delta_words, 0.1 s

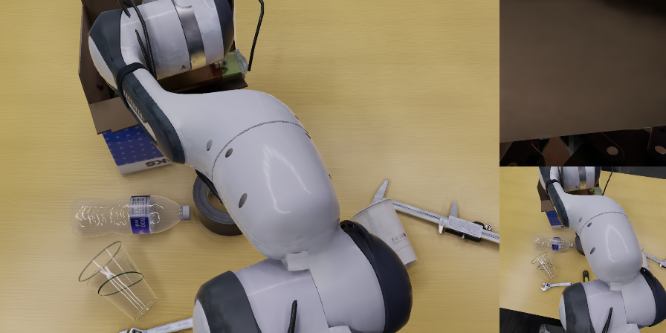R -117 875 664, -3 100 6, -96 -1 -29, 75. Camera 1001, 0 86 51, 100 0 0

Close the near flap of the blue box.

R right 5 down 22 tipaway 1 close 41
